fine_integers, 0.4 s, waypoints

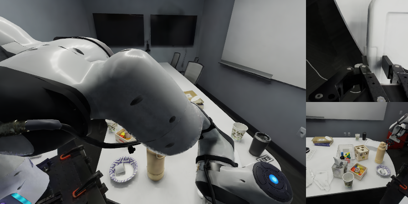R 527 -493 83, 29 13 -95, 86 39 32, 30. Camera 158 -478 657, 61 64 -46, 72 -69 0
52680,-49269,8280,15940,24743,4018,2979

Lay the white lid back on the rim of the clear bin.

56579,-38386,15053,17406,23781,3760,35
